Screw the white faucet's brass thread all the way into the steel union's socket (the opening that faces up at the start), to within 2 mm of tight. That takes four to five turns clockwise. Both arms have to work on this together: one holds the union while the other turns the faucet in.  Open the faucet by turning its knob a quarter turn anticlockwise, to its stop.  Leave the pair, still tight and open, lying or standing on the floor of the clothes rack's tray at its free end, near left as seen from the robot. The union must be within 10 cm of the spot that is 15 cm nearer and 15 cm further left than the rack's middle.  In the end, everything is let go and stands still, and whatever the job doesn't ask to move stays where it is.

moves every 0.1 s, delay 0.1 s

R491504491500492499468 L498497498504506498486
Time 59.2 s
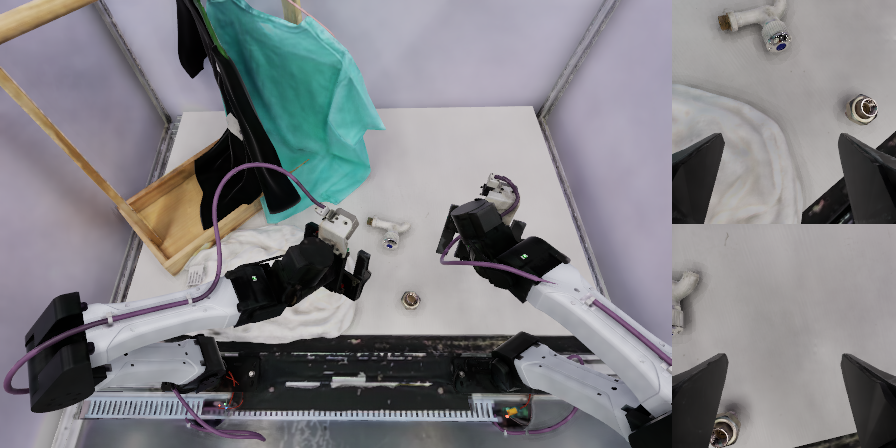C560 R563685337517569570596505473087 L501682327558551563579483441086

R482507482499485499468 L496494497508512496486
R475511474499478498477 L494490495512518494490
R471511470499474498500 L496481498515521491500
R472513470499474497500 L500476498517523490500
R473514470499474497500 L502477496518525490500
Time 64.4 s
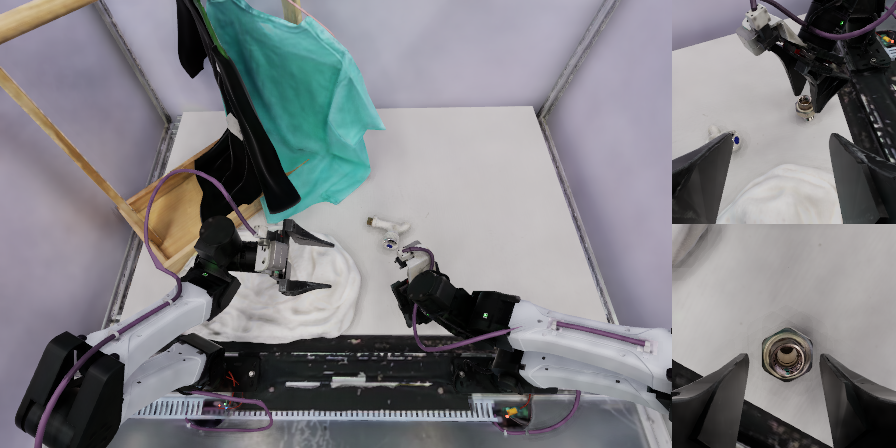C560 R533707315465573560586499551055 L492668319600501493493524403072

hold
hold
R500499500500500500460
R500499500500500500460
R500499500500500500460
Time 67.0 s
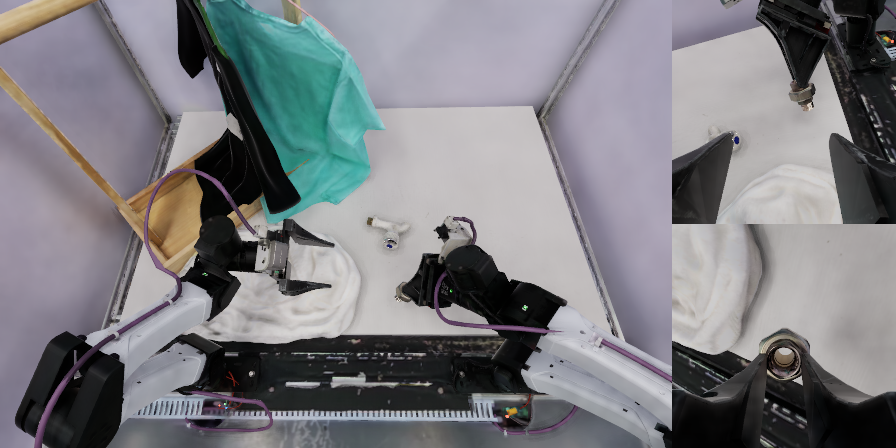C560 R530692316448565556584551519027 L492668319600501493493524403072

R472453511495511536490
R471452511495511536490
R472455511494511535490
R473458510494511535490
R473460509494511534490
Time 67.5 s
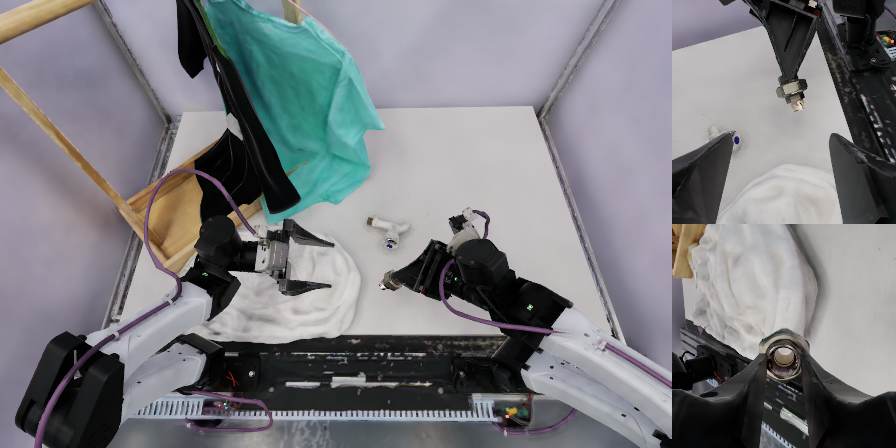C560 R524682320439551560565576501027 L492668319600501493493524403072

R473462508493511534490
R473465506493512534490
R471466504493512534490
R472471502494512533490
R475472503495513531490
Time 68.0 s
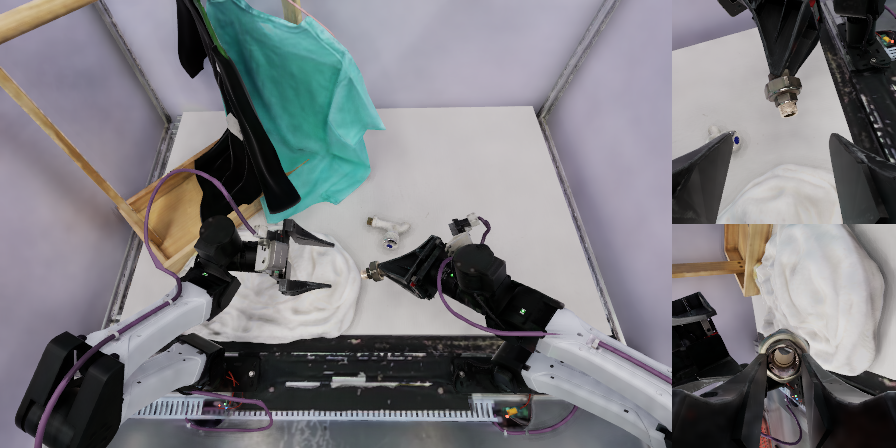C560 R515676320433540562539591485027 L492668319600501493493524403072

R480473504496512528490
R486473506499510523490
R489473507500509521490
R490476505500509520490
R488479501499508520490
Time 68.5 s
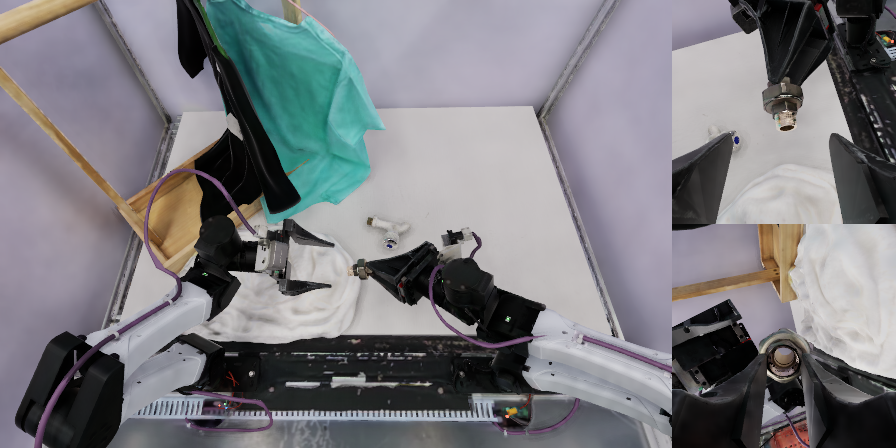C560 R510674320433531567521595477027 L492668319600501493493524403072

R488481499499507519490
R489480500499507520490
R492478502500507518490
R495478503501505515490
R497478503501504513490
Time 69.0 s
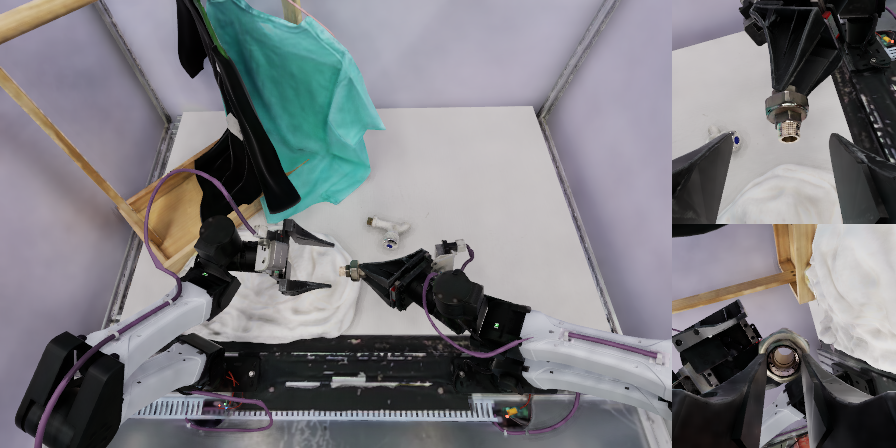C560 R507674319434527570511596473027 L492668319600501493493524403072

R498480503502503511490
R498482502502502510490
R498483501502502509490
R497485500502501508490
R498488500501500506490
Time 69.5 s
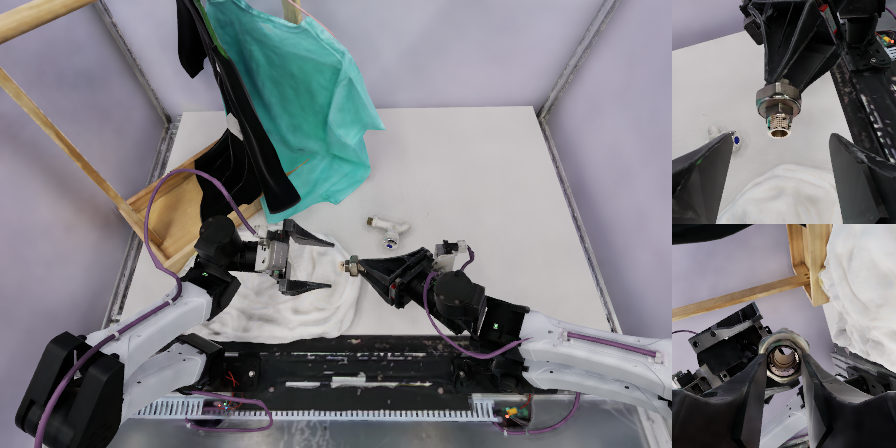C560 R507671319434523572504596473027 L492668319600501493493524403072

R499492500501500504490
R500496500
hold
hold
hold
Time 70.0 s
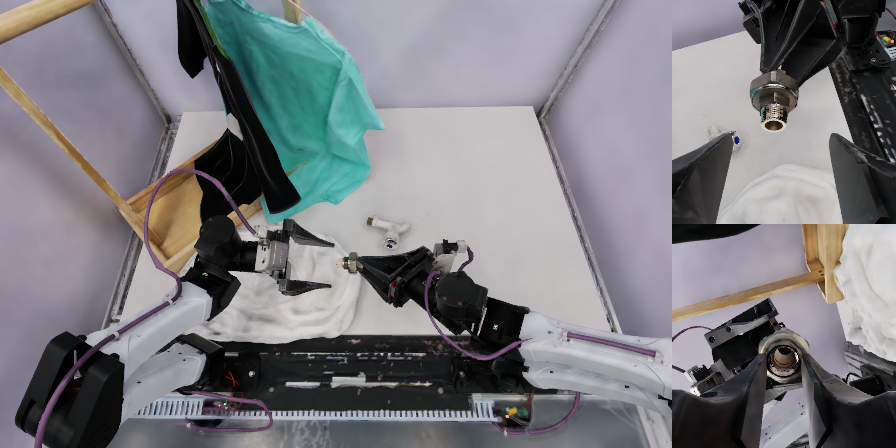C560 R506669319433519572500597474027 L492668319600501493493524403072

hold
L510501502501501498500
L518501503501501497500
L523501504502501496500
R500502500 L519500502501501496500
R500502500 L516495501502500496500
R500503500 L514490499503500496500
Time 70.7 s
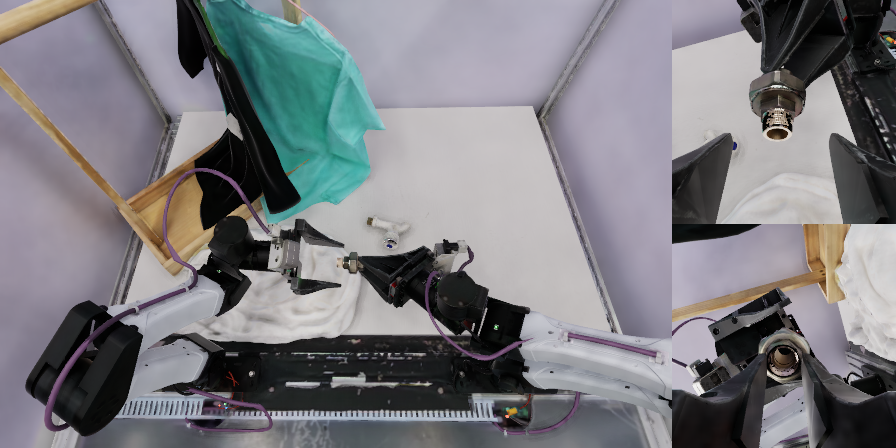C560 R506669319433519572500597474027 L497671321600499493493524403072

R500503500 L516492497502501497500
R500503500 L515496498
L513498499
L513498499
L513498498
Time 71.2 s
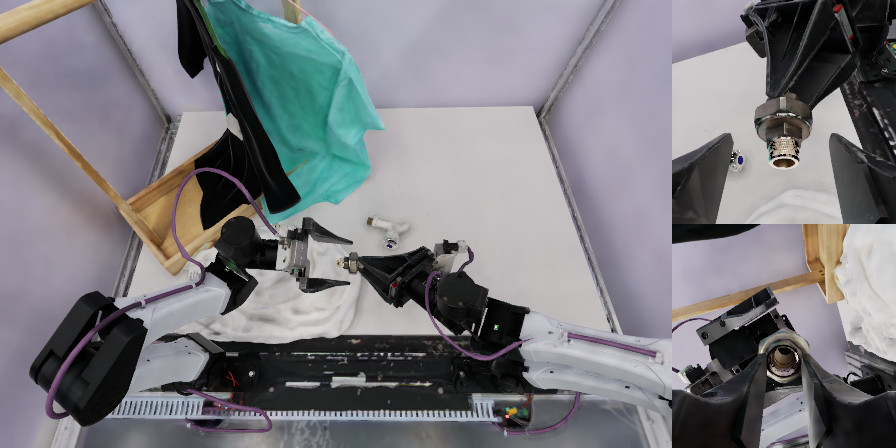C560 R506669319433519572500597474027 L501669320600498492493526404072

L511498498
L508499498
L505499498
L504499497
L504499497
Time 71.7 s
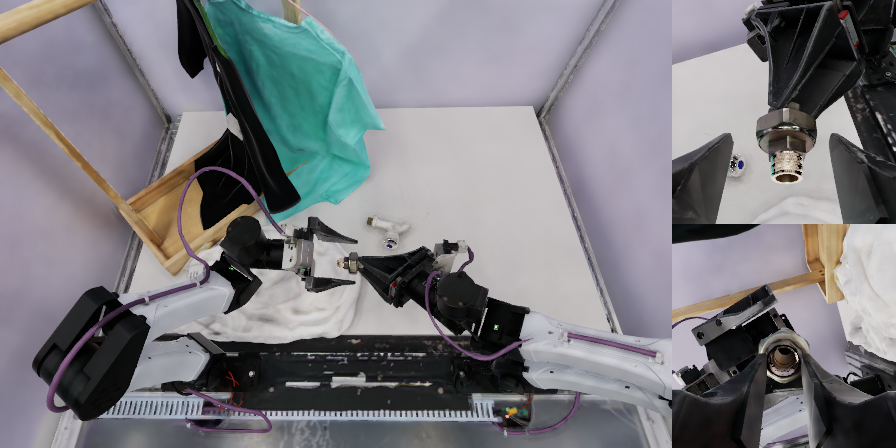C560 R506669319433519572500597474027 L503669321600498493494526404072

L504499496
L504499497
L502499498
hold
hold
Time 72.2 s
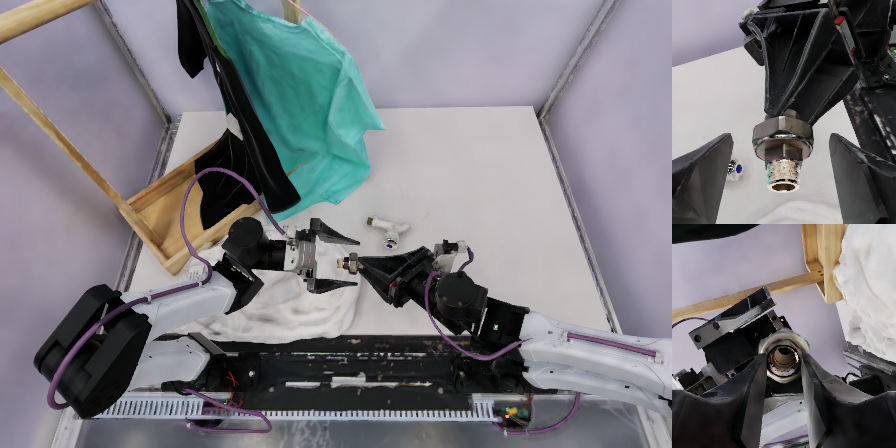C560 R506669319433520572500597474027 L504668320600497492493526404072

hold
hold
hold
L500501500500500500460
L500501500500500500460
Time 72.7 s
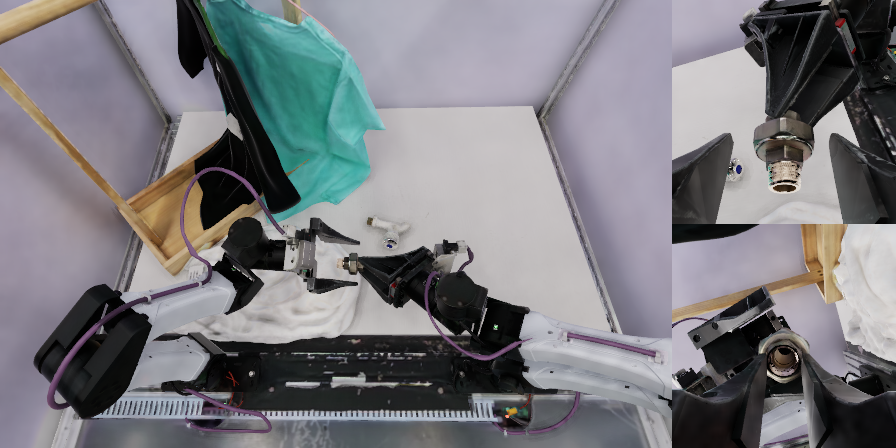C560 R506669319433520572500597474027 L504668320600497492493526404060

L500501500500500500460
L500500501500499500460
L500500501500499500461
L500501501500499500461
L500501501
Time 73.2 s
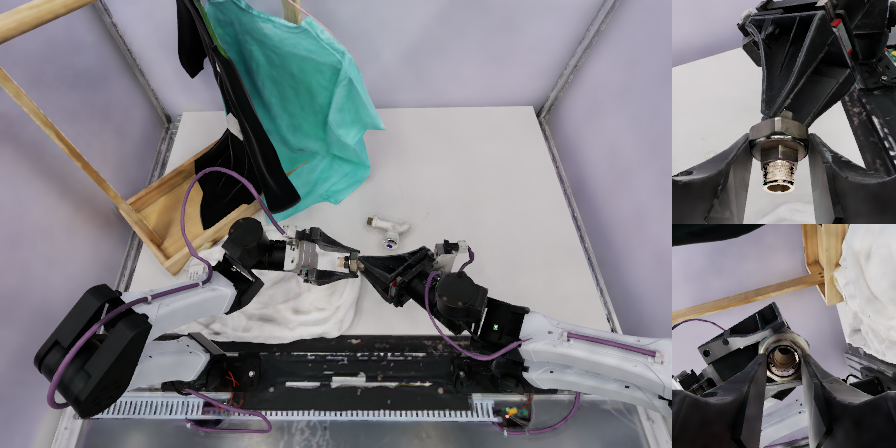C560 R507669320434519573500597474027 L504668319600497491492526404040

L500500501
L500500501
L500501501
R499500499500500500514
R499500499500500500509
R500500500500500500509
hold
L499500497
L499500497
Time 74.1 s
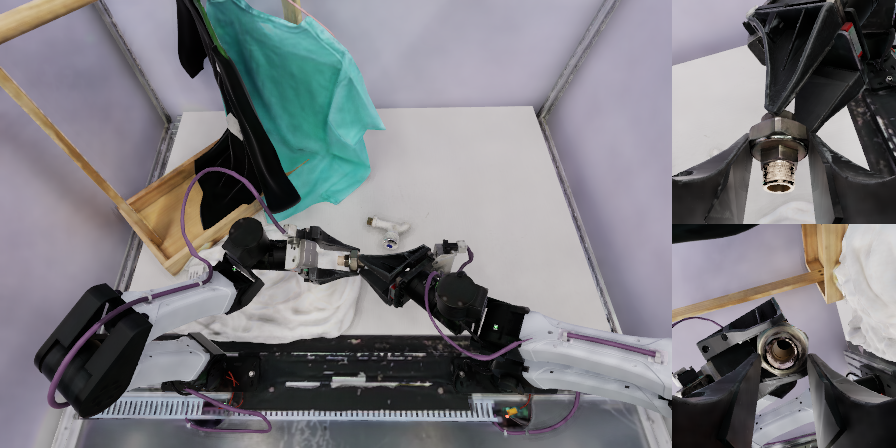C560 R506669319433519572500597474036 L504669320600497494494525403040

R508500500 L499500497
R515500499 L499500497
R525500499 L499500498
R531505499 L499500498
R533512501503496491518 L487500497500501501490
R530520500506490483518 L474500497501500502490
R522528505509485477514 L463500495501500503490
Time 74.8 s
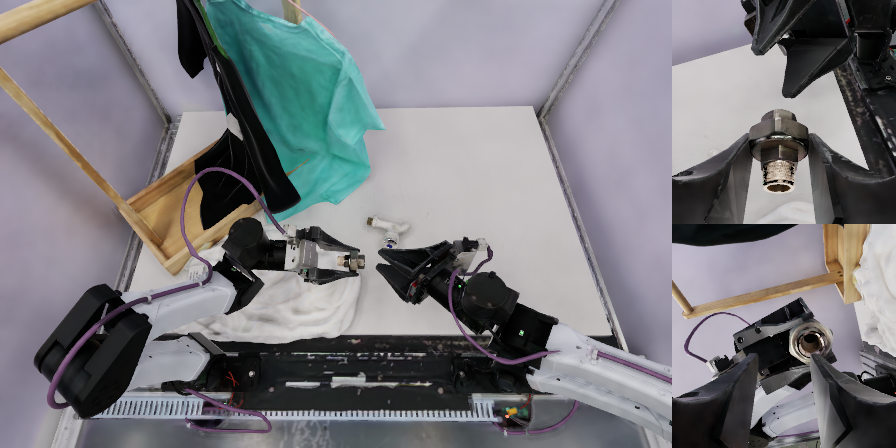C560 R518663321434511574495598480053 L502668320600497493494525403040

R512532507510480475500 L457501496501500504490
R502534509510476475500 L471505494498502504490
R496529509512474477500 L485510494495503505490
R493515510516473481500 L495514493494504504490
R492499512521473484500 L498512496495502503490
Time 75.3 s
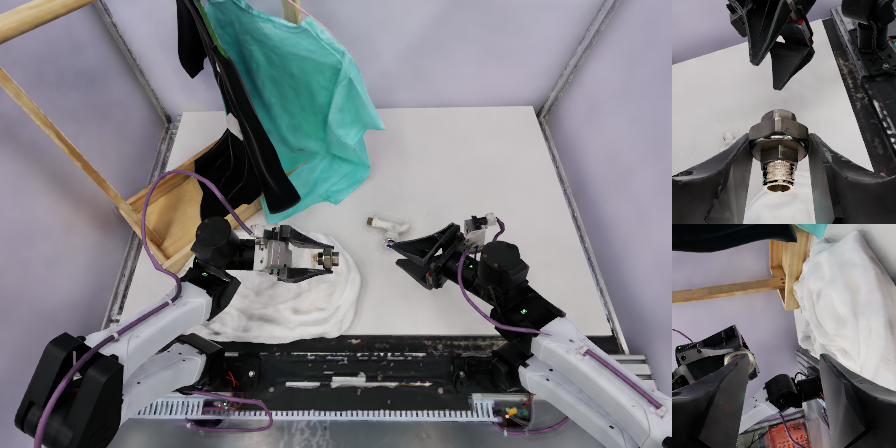C560 R524679329428530562527595486054 L492666320600499495495526404040

R493491517524474486500 L498508498497502502490
R495490520526475486500 L499508498497501502490
R496496522525476485500 L499507499
R497501522523476484500 L499505500
R498502522523477484500 L499503500
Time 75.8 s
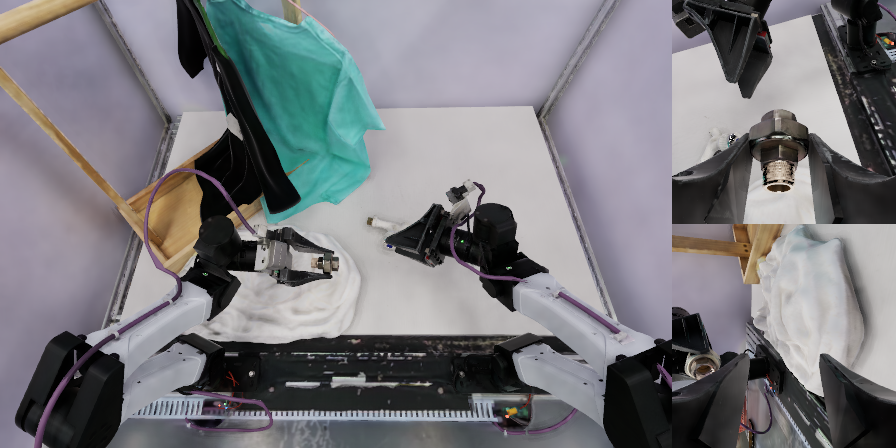C560 R522681338418533548544589515054 L492668319600500493493524403040

R499505522521478484500
R501510521519479483500
R502513521517479482500
R503515521517480482500 L499499501
R503516520516480482500
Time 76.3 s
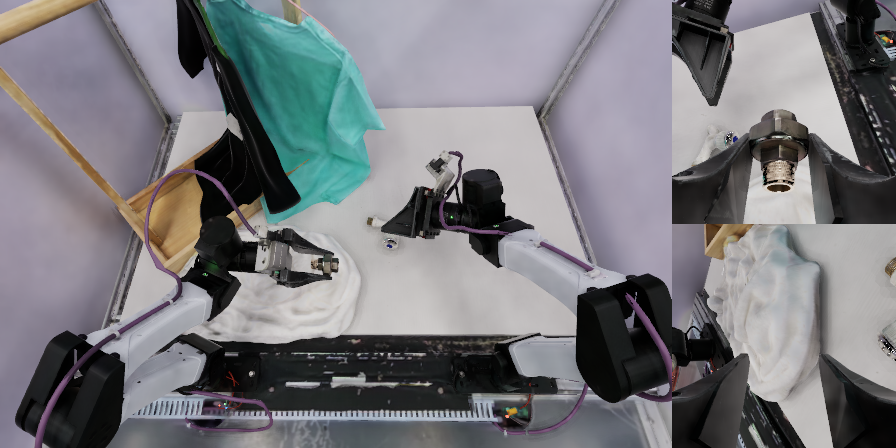C560 R521683349415539536553572545054 L492668319600501493493523403040

R503517519515480482500
R504518519514480482500
R504518518514480482500
R504519517514480482500
R503521516514481481500
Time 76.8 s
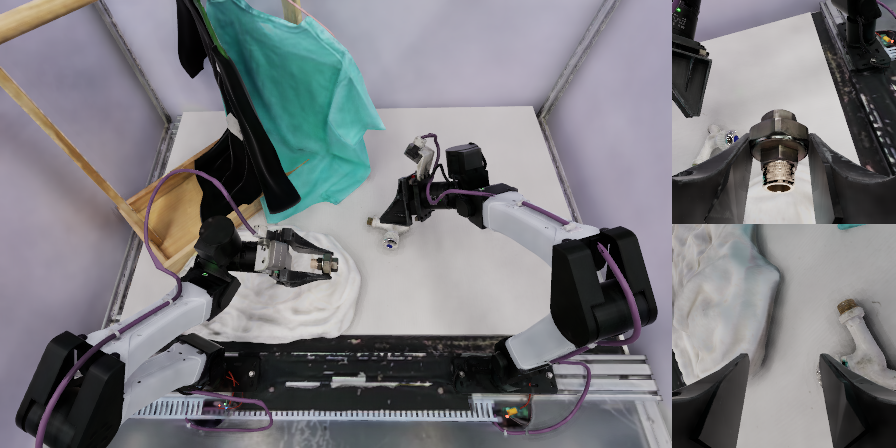C560 R521689359418550527553549569054 L492668319600501493493523403040

R503522517514481481500
R502525515513482480500
R500526513513481480500
R499527507512483480500
R499526503511484482500
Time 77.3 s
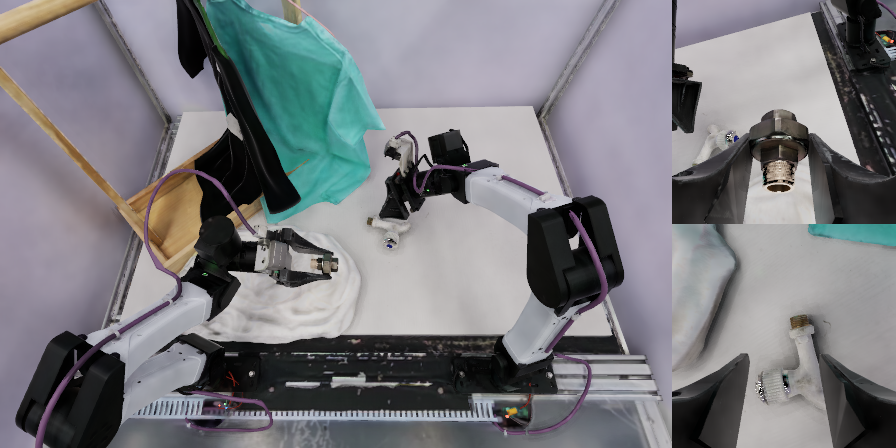C560 R520697368424562521544524587054 L492668319600501493493523403040

R500522500509487485500
R501514499506491489500
R501511499505493491500
R500509499504494492500
R499510498503494492500
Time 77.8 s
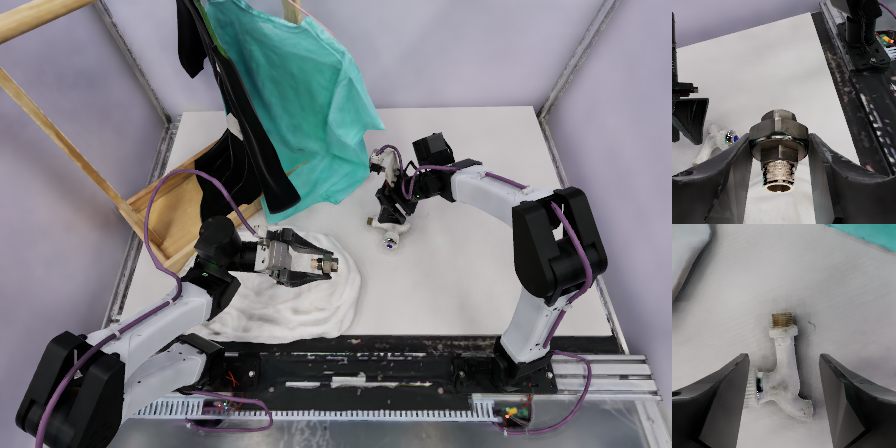C560 R520703368430569519535510593054 L492668319600501493493523403040

R498511498503494492500
R498511498503494492500
R498510498503494492500
R499507498502495494500
R500504499501497496500
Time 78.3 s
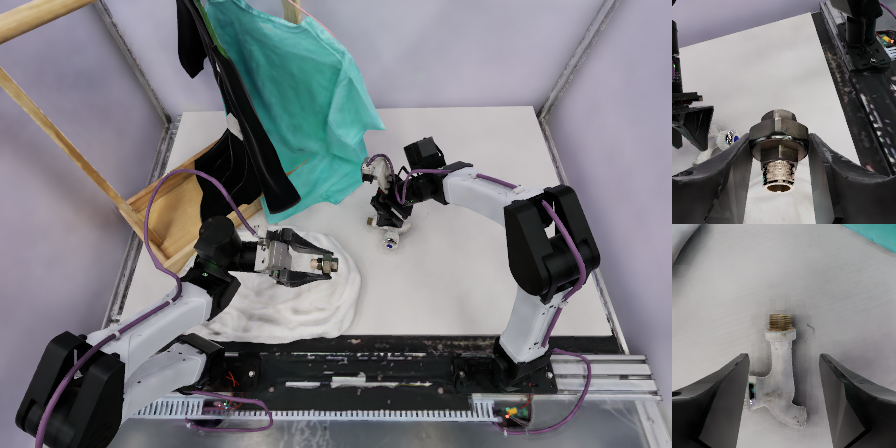C560 R518707368434573518529502596054 L492668319600501493493523403040

R502501499500498497500
R502501499
R501500498
R501500498
R501501497
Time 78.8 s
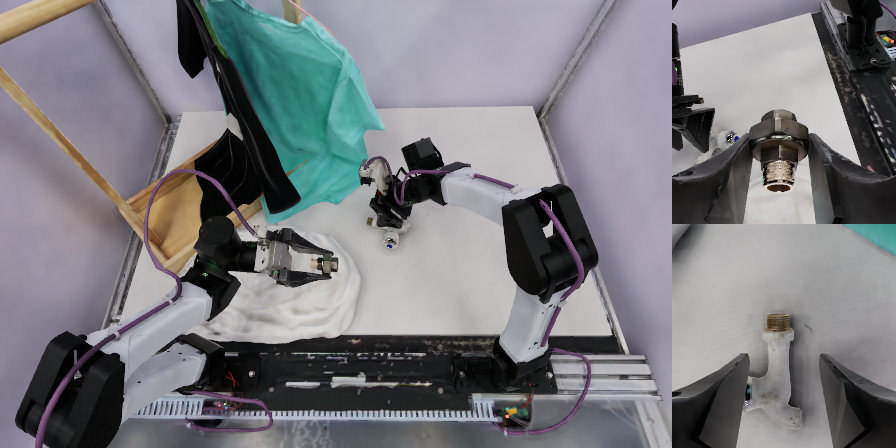C560 R519706369434573519528500596054 L492668319600501493493524403040

R501502497
R501503496
R500502497
hold
hold
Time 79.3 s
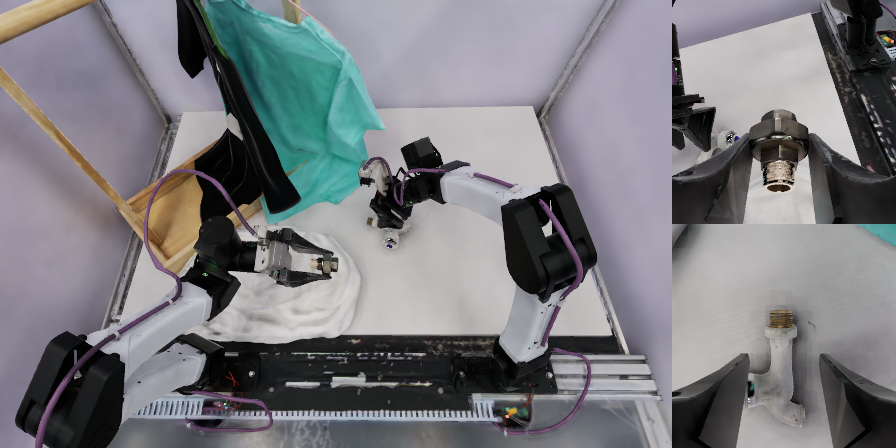C560 R519707367435575517527502596054 L492668319600501493493524403040

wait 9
R493505502
R487510503
R483513503
R487511504
R493510505
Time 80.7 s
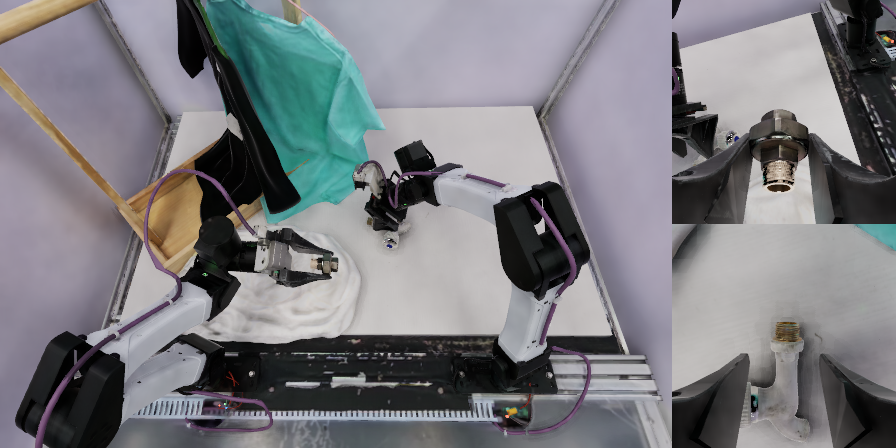C560 R515711367436575515525502597054 L492668319600501493493524403040

R497508506
R498509506
R499512504
R499514501
R500515499
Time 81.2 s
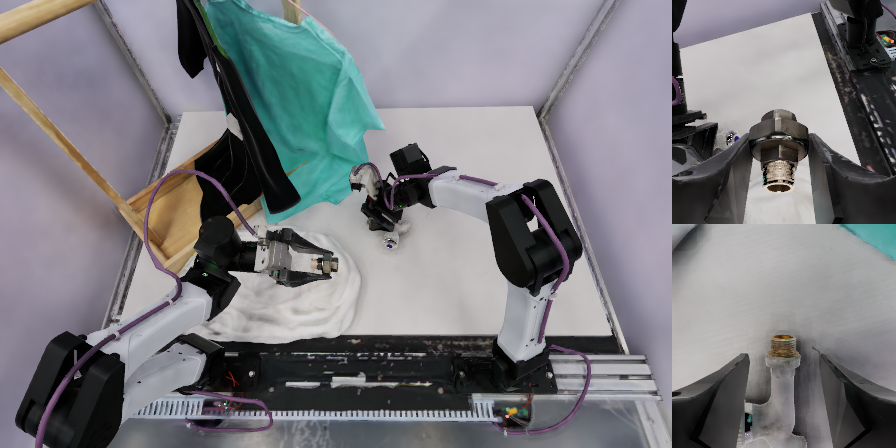C560 R514712369435574517525500597054 L492668319600501493493524403040

R501516498
R501514496
R502513495497501500500
R502511494497501500500
R502510494497501500500
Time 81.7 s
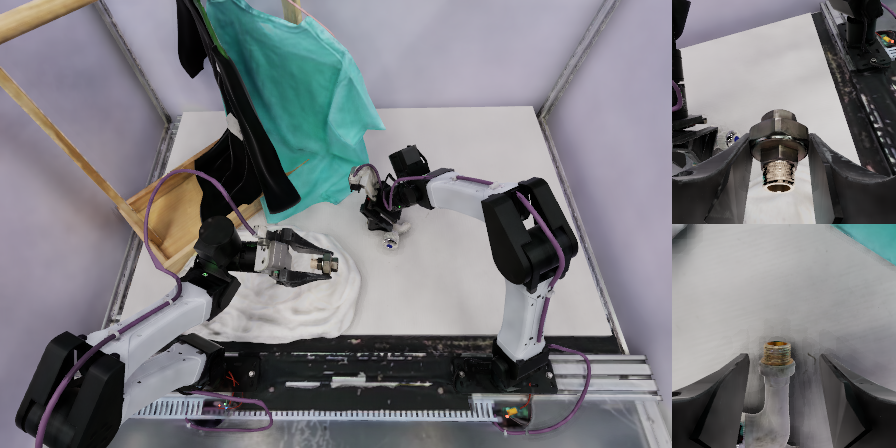C560 R513714370435574518526500597054 L492668319600501493493524403040

R502509494497501500500
R502509494497501500500
R502509495
R501506496
R500502498
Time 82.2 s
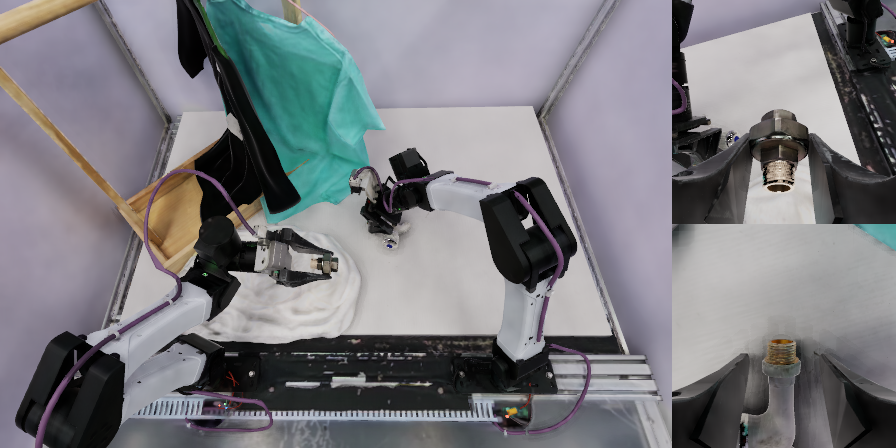C560 R514717368435575516526502596054 L492668319600501493493524403040

hold
hold
hold
R500499500500500500460
R500498500500500500460
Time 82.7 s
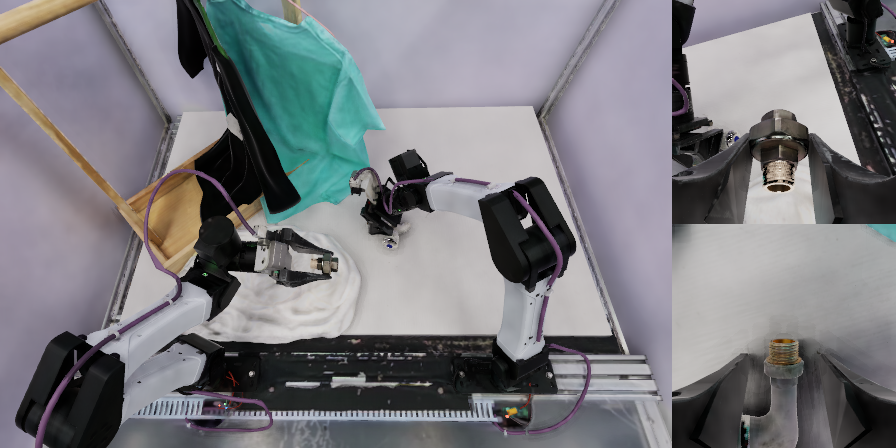C560 R514717368435575516527502596044 L492668319600501493493524403040

R500498500500500500460
R500498500500500500474
R500498500500500500474
R500498500500500500474
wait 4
R502484500501500500490
R504469499
R504463499502500500490
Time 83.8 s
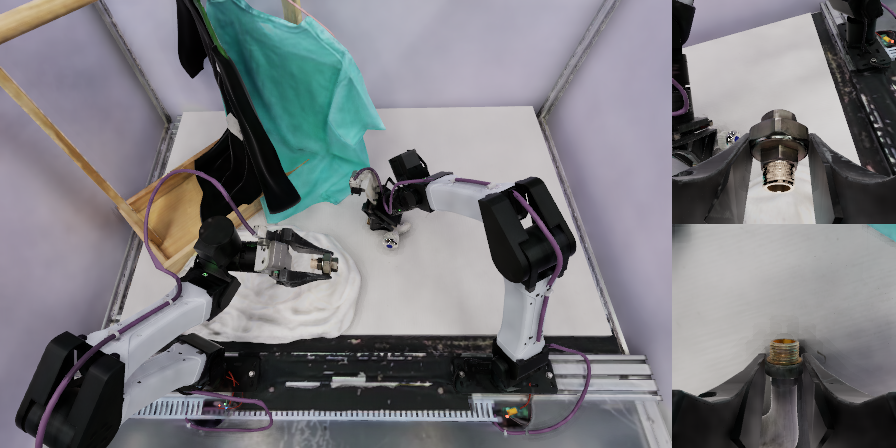C560 R515716367436576515527504596028 L492668319600501493493524403040

R504450498510499499490
R503442497518497498490
R503449496519497497490
R503457485521496495490 L500500500482500501490
R504467477521497494490 L500500500464500502490
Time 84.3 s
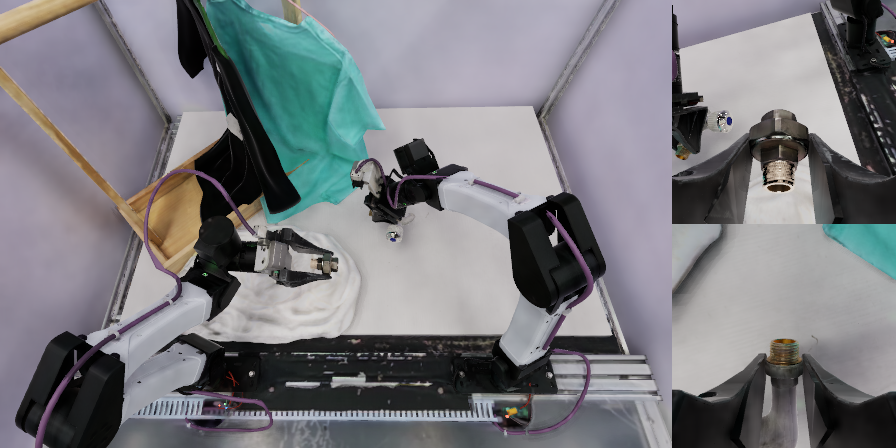C560 R514698365435572524525490596028 L492668319600501493493522403040

R506477478518498493490 L501499501459500503490
R503471480522498494490 L501497501450500503490
R501466483526498495490 L502490501446501502490
R502473484524499496490 L502487502451501501490
R501471481525499496490 L502487502448501501490
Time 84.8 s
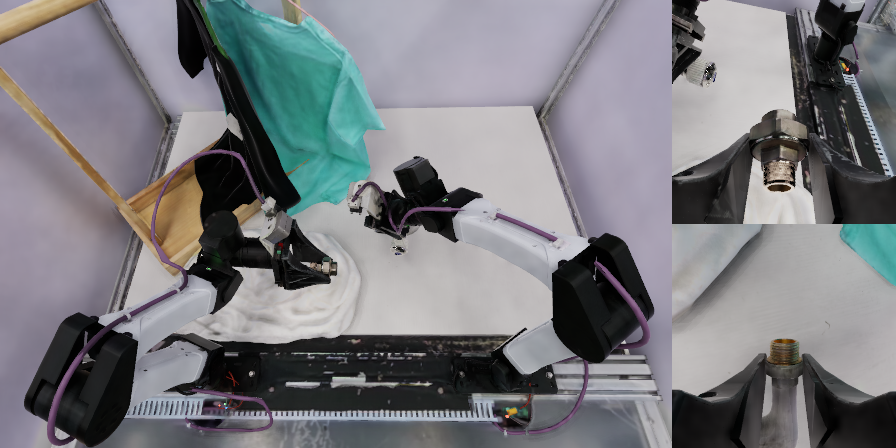C560 R515691350438572533517471594028 L491672318600502494495464407040

R500469483526500496490 L502486501446500501490
R501474486524500496490 L502485501452501501490
R500471483525500496490 L502485502449500501490
R501471483526501497490 L502484503446501501490
R502475485524502497490 L502485504451501501490
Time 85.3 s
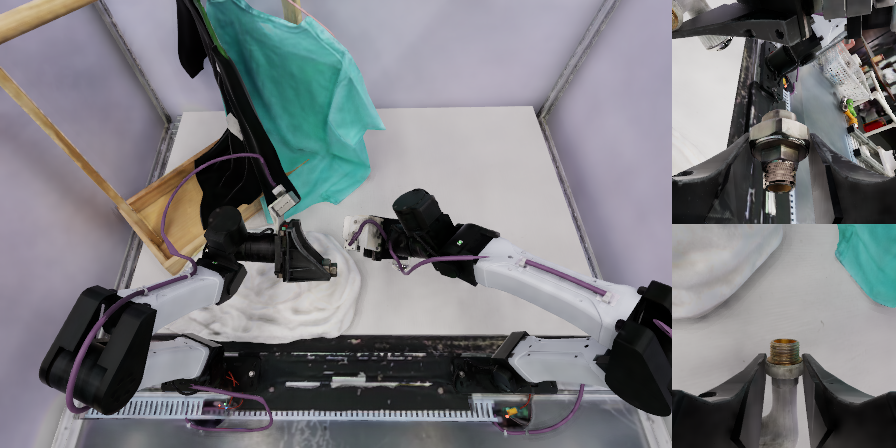C560 R513684338438565544509450586028 L491672318600501494498417445040

R500472482525502497490 L502487504448501501490
R500470483526503497490 L502486504446500502490
R499473486524503497490 L502487503451500501490
R497472485525504497490 L501489503448500502490
R496473490525506498490 L501492503449500502490
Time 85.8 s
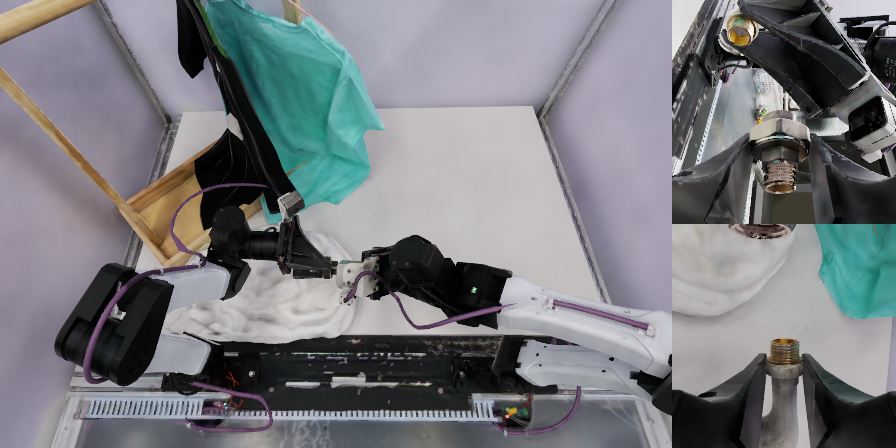C560 R511677325437557553501432573028 L492669318600500494501400502040

R494474489524505498490 L500495502449500502490
R499478497519506500490 L500497501462500502490
R497481506517508501490 L500497501475500501490
R494484509516508501490 L500496501487500500490
R489487507515506501490 L501498501493500500490
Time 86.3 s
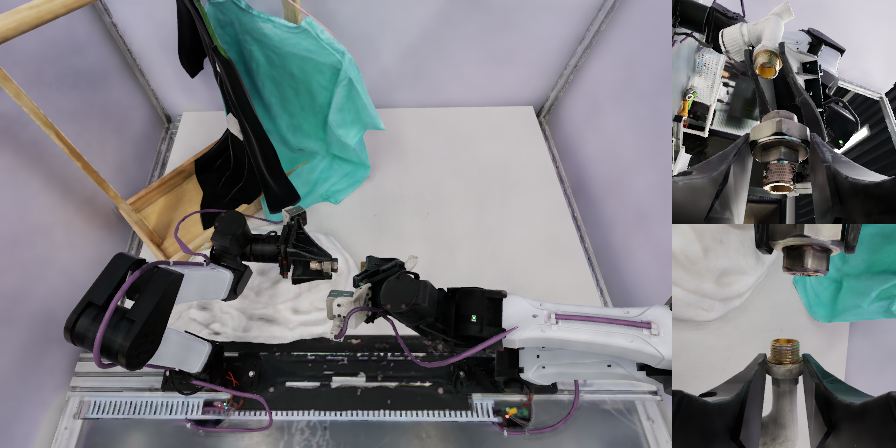C560 R507672319438548562498420560028 L492668319600500495502409542040

R488489506514505501490 L501500500495500500490
R491488507512505502490 L501501500496500500490
R492487507511504502490 L501501500497500500490
R493489506511504502490
R492490506510504501490
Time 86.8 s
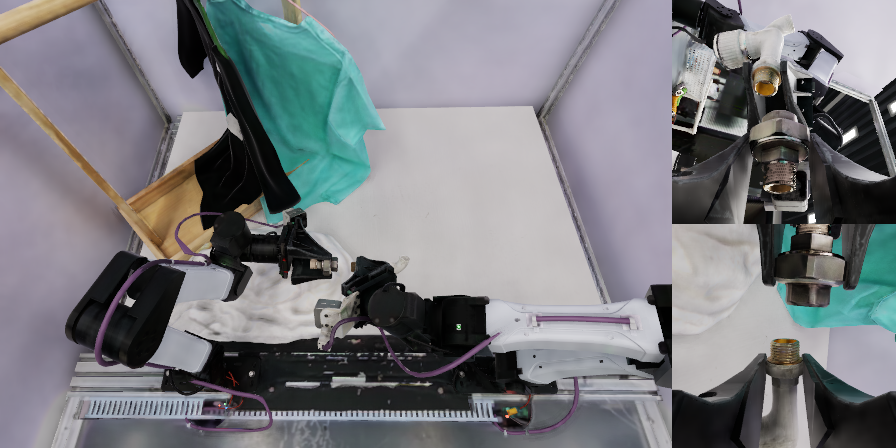C560 R502672319438544565496415553028 L492668319600500495502411546040

R492490505510504501490
R495491506508504502490
R498489506507505503490
R500488507506505503490
R501490507506505503490
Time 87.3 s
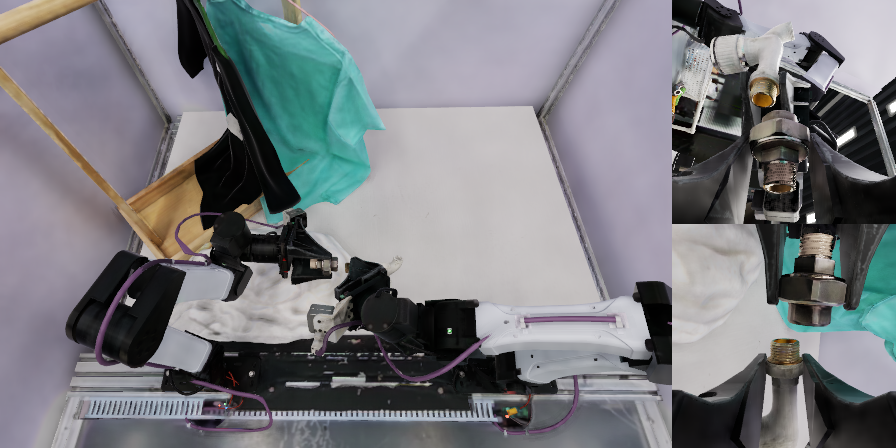C560 R500672318438541567495413549028 L492668319600500495502411546040

R501491506505504502490
R501491506505504502490
R501493505504504502490
R501495504503503501490
R500498502
